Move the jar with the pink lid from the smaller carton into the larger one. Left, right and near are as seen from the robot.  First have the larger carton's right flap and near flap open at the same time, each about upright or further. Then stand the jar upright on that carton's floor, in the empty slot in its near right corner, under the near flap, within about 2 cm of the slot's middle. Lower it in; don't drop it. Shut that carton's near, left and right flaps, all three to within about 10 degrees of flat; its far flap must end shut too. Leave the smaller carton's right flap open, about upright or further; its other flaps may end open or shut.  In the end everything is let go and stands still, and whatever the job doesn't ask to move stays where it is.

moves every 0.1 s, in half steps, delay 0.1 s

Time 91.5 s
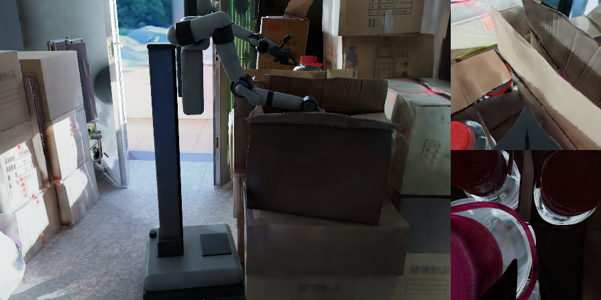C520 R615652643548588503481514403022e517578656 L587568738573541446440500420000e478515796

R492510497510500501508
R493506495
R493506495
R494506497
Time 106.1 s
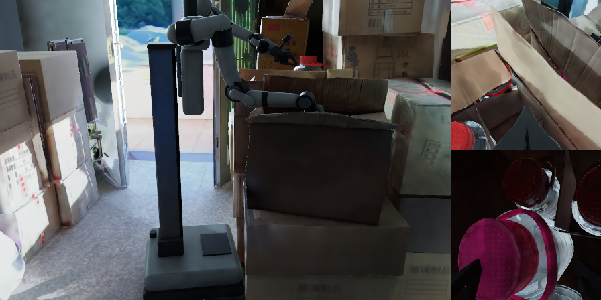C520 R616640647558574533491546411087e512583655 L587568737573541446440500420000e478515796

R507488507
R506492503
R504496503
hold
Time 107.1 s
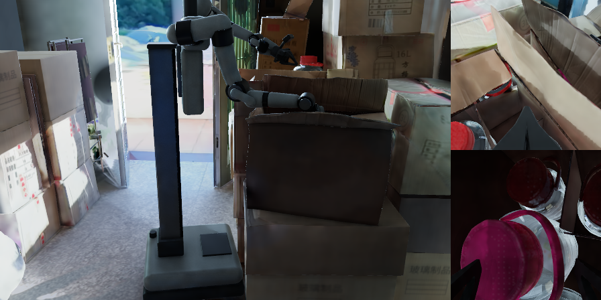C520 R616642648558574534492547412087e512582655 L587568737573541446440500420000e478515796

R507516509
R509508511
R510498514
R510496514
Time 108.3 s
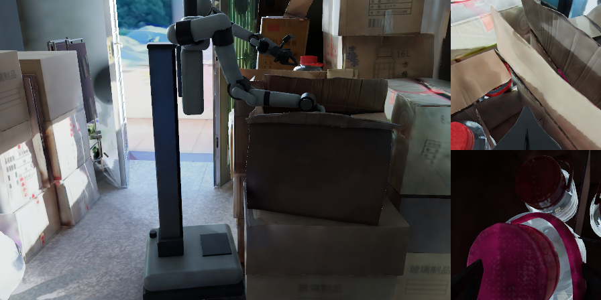C520 R619642654559574533494545411082e513581658 L587568737573541446440500420000e478515796

R493484509484498498485
R491490509482498500490
R491498507482498500484
R493500507482500500490
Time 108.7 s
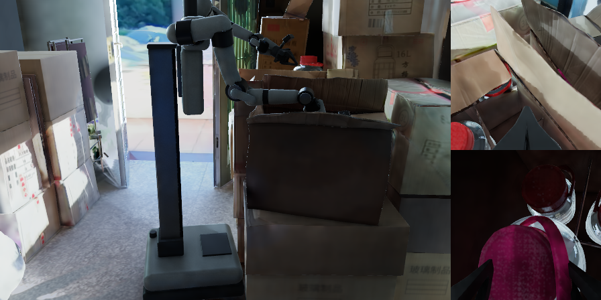C520 R619638657560575528498536407063e511583660 L587568737573541446440500420000e478515796

R495502507480500499484
R499504510480500499491
R501504510480498497487
R503504510480498495493
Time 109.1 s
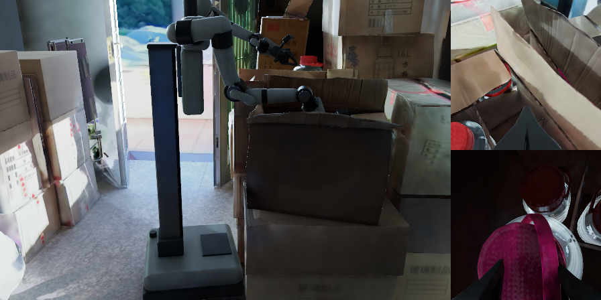C520 R619638659560578520499526403043e510584662 L587568737573541446440500420000e478515796

R501506510480500495489
R499506510480500497494
R498506512480498497491
R498508512480498495495
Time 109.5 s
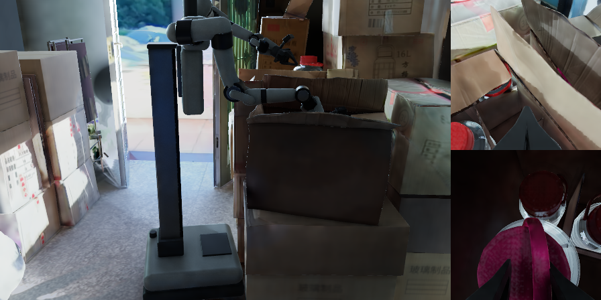C520 R620638661562577511501514401029e509584664 L587568737573541446440500420000e478515796

R493512509480500497492
R489514509480500499495
R491510507486500500500
R494506503494500499500
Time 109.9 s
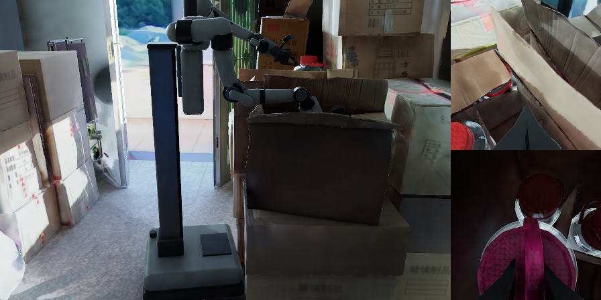C520 R620639663564577504502503400020e508585665 L587568737573541446440500420000e478515796

R494504497
R494504497
R496502497
hold
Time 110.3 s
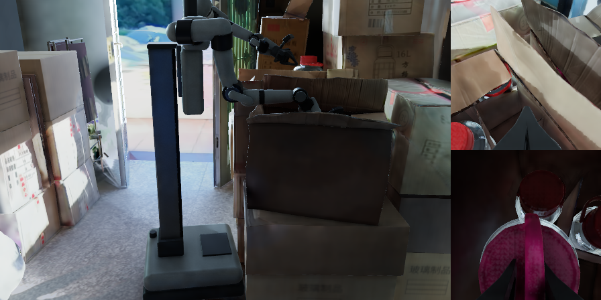C520 R619640663564577503503502400020e507585665 L587568737573541446440500420000e478515796

R499500496
hold
hold
hold
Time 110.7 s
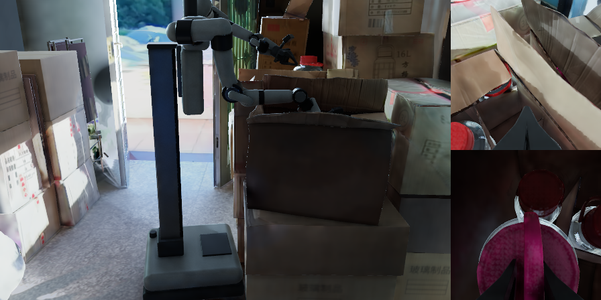C520 R619640663564577502502501400020e507585665 L587568737573541446440500420000e478515796

hold
R500498500500500500480
R500498500500500500480
R500498500500500500490
R500498500500500500490
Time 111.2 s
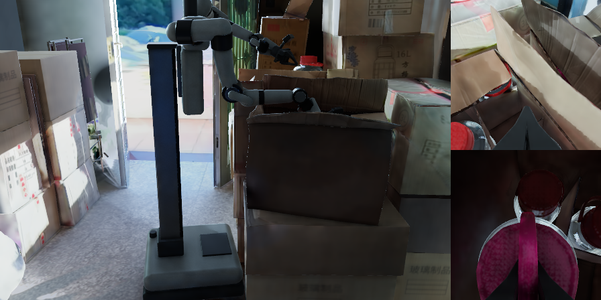C520 R619640663564577502502501400011e507585665 L587568737573541446440500420000e478515796

R500498500500500500490
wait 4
R500482500
R500466500
R502444502500494500490
R510422503499486496490
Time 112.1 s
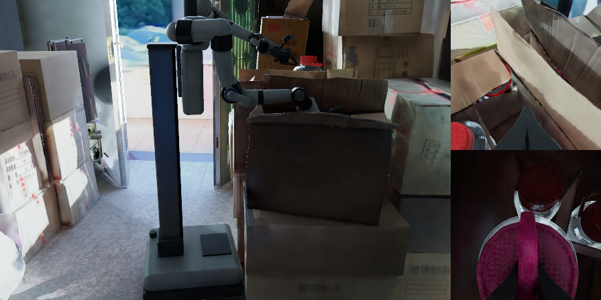C520 R616640663561579502502501400011e506586664 L587568737573541446440500420000e478515796

R519386507499474490490
R529354508502466484490
R535336511502464482490
R535332507502464482490
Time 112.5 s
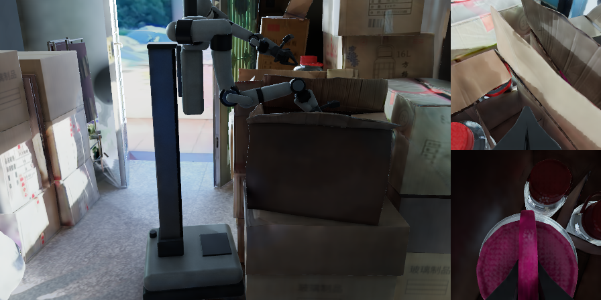C520 R612630663556582512519502402011e505587655 L587568737573541446440500420000e478515796

R533334511502464484490
R527338508502464486490
R525340507500464486490
R523338507502464486490
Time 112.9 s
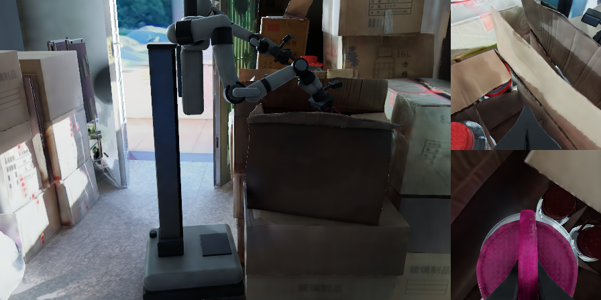C520 R612610664552581526541503409011e510581639 L587568737573541446440500420000e478515796

R524336505502468486490
R522336505502470486490
R519336507500472484490
R515338508502472486490
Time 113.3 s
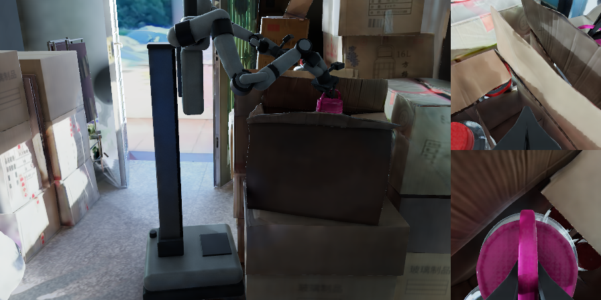C520 R613590664546580538559504419011e516568626 L587568737573541446440500420000e478515796

R513338506502476486490
R514338504502480486490
R514342502502486488490
R512344502501488490490e526390475
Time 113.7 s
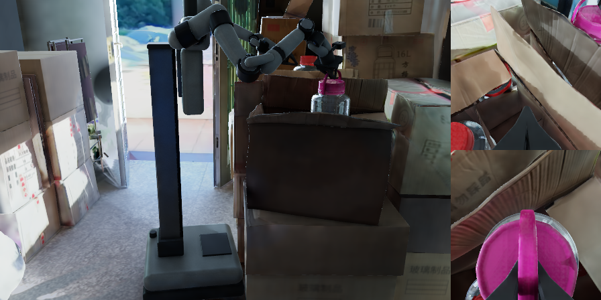C520 R613570665541579545569504428011e521553618 L587568737573541446440500420000e478515796

R510344501502490488490e521388479
R512338500500492486490
R517334494500496484490
R510336501502496486490
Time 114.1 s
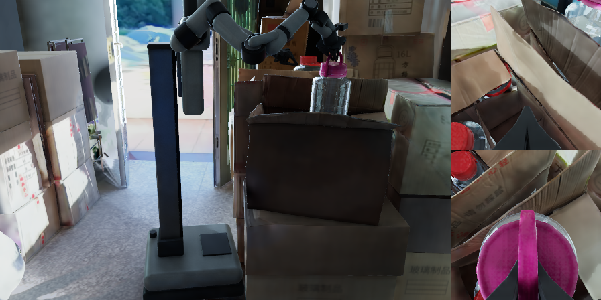C520 R613551665538580547573505432011e525536615 L587568737573541446440500420000e478515796

R507336505502498488490
R505338505502498488490
R505336505504502488490
R503332506504504486490
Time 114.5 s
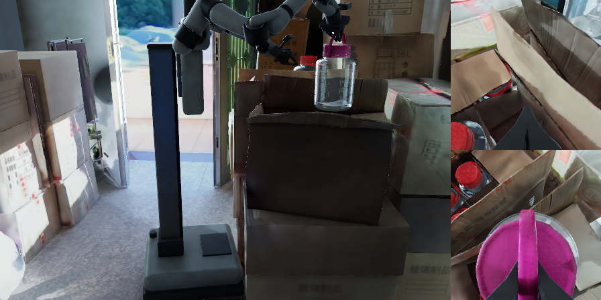C520 R615532664538580546573504432011e527519617 L587568737573541446440500420000e478515796

R503332508504504488490
R500334514504502486490e480376540
R498370514504500486490
R496404514502498484490
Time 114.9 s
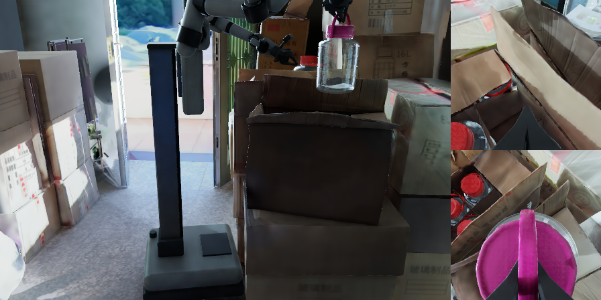C520 R616514664540580545570505429011e526503622 L587568737573541446440500420000e478515796

R496438512502498488490
R497456506503498490490
R499452504503498490490
R499446506504498488490
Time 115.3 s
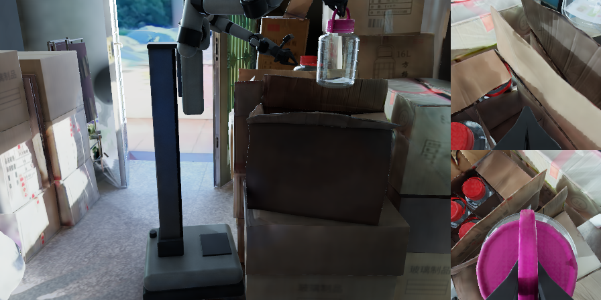C520 R616510665541579545570504429011e525499623 L587568737573541446440500420000e478515796

R497450506503498490490
R497462506501498492490
R497482506
R500496502
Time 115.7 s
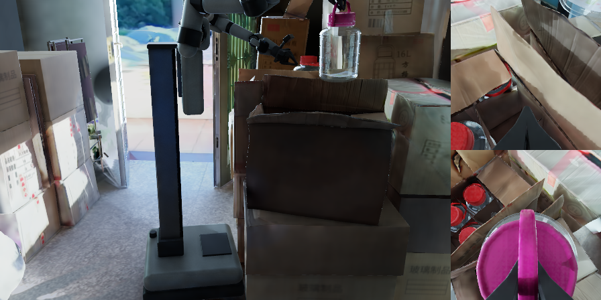C520 R615504665544577546571502429011e524498623 L587568737573541446440500420000e478515796

hold
hold
hold
hold
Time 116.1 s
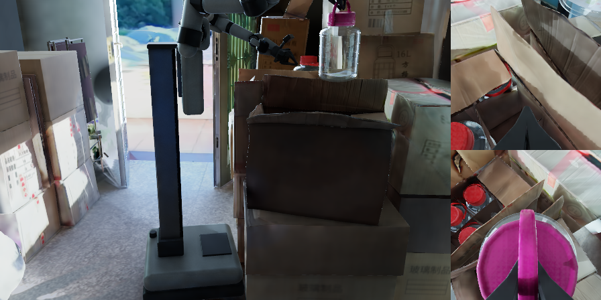C520 R615504666544577546571501429011e524497623 L587568737573541446440500420000e478515796

hold
B496503500
B493507500
B489510500
B486512500
B485513500
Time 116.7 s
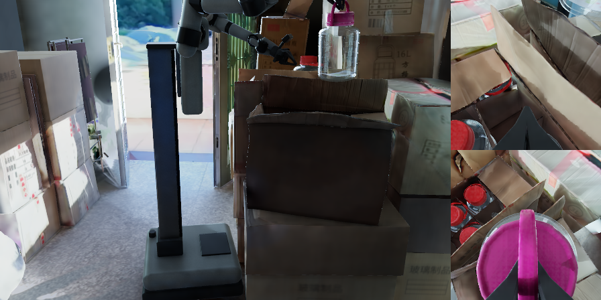C520 R614504667544577546571501430011e523497624 L586568738573541446440500420000e477515797

B485513500
B485513500
B485513500
B485513500
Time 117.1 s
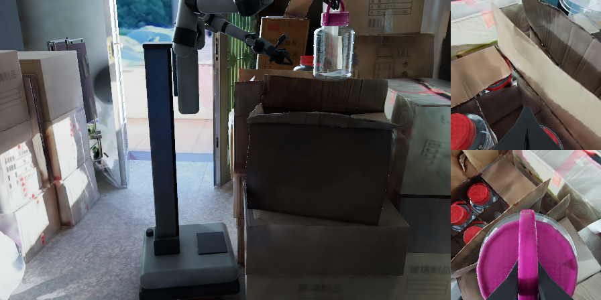C520 R610504669544577546571501429011e518497627 L581568741573541446440500420000e473515800

B485513500
B485513500
B485513500
B485513500
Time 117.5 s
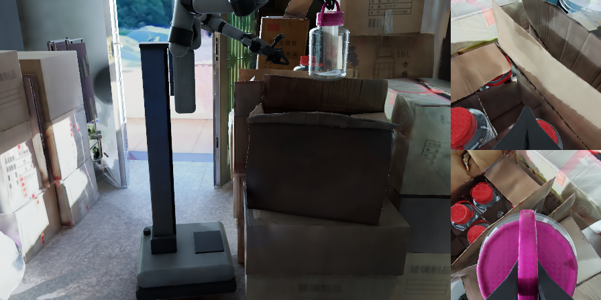C520 R605504672544577546571501429011e514497629 L577568744573541446440500420000e468515802

B485513500
B486513500
B486513500
B486513500
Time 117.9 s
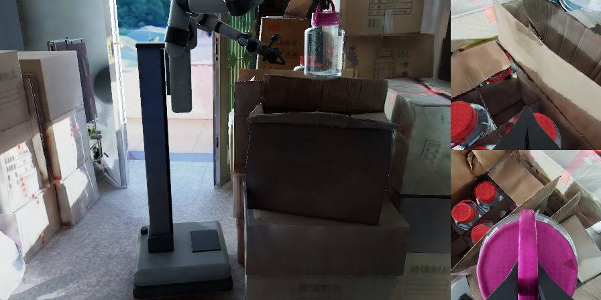C520 R601504675544577546571501429011e510497632 L573568746573541446440500420000e464515805

B485513500
B485513500
B485513500
B485513501
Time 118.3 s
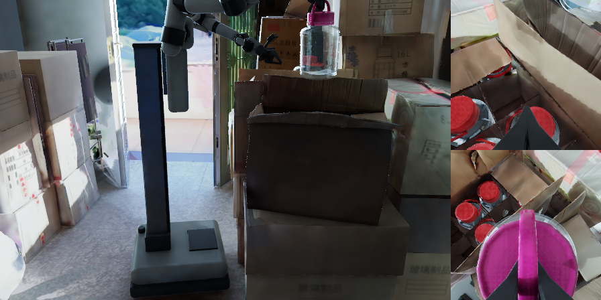C520 R597504677544577546571501429011e506497635 L569568749573541446440500420000e460515808

B485513501
B485513500
B485513500
B485513500
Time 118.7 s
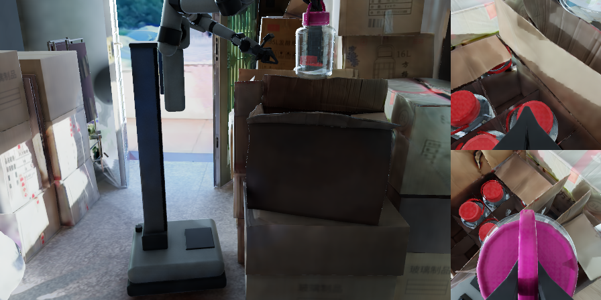C520 R593504680544577546571501430011e502497638 L565568752573541446440500420000e456515811

B485513500
B485513500
B485513500
B485513500
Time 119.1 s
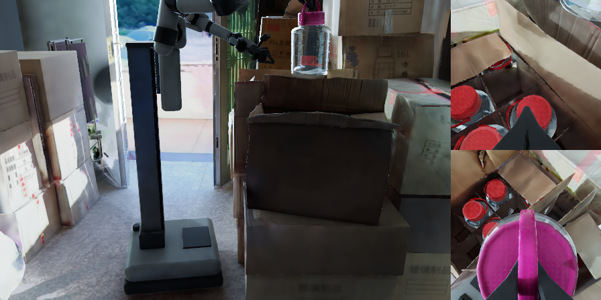C520 R589504683544577546571501430011e498497640 L560568755573541446440500420000e452515813

B485513500
B485513500
B485513500
B485513500
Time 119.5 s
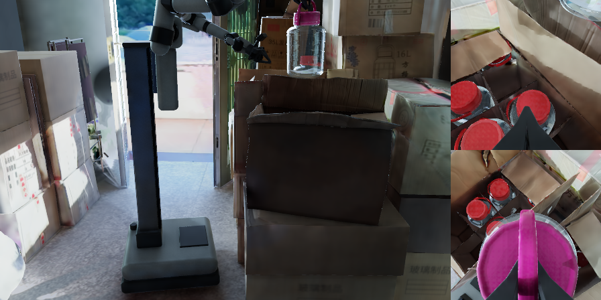C520 R584504686544577546571501430011e493497643 L556568757573541446440500420000e447515816

B485513501
B485513501
B485513500
B485513500
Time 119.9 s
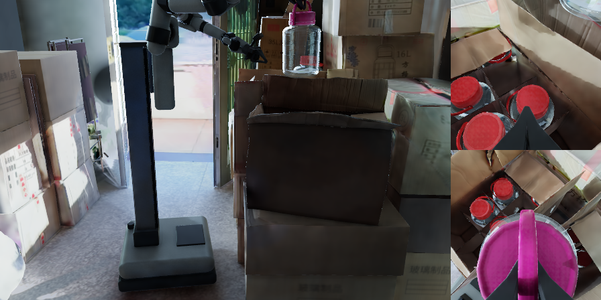C520 R580504688544577546571501430011e489497646 L552568760573541446440500420000e443515819

B486513500
B486513500
B486513500
B485513500
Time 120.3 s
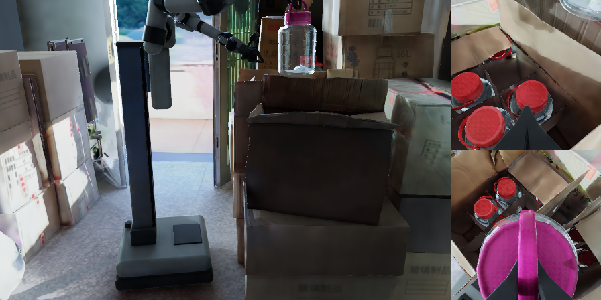C520 R576504691544577546571501430011e485497648 L548568763573541446440500420000e439515821

B485513500
B485513500
B485513500
B485513501
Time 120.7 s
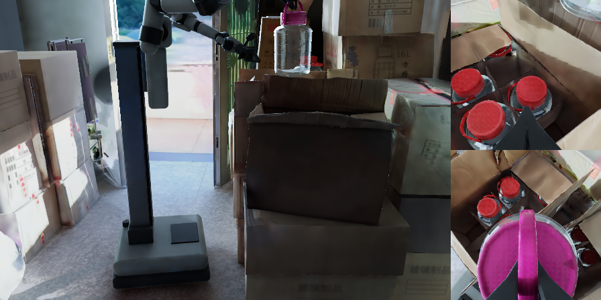C520 R572504694544577546571501430011e481497651 L543568765573541446440500420000e435515824

B485513501
B485513500
B485513500
B485513500
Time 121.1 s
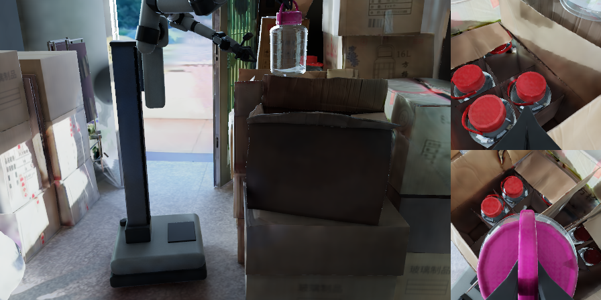C520 R568504696544577546571501430011e477497654 L539568768573541446440500420000e430515827

B485513500
B485513500
B485513500
B485513500
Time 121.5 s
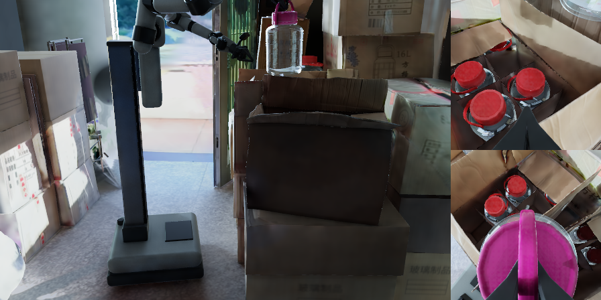C520 R563504699544577546571501430011e472497656 L535568771573541446440500420000e426515829

B485513500
B485513500
B485513500
B485513501
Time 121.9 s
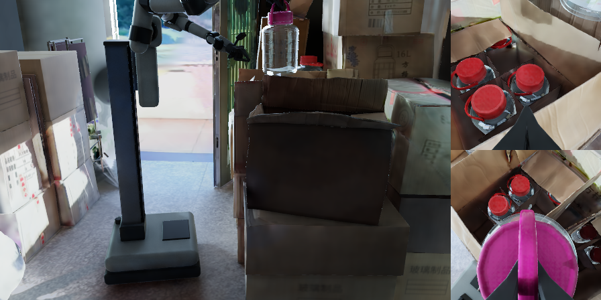C520 R559504702544577546571501430011e468497659 L531568774573541446440500420000e422515832

B485513501
B485513500
B486513500
B486513500
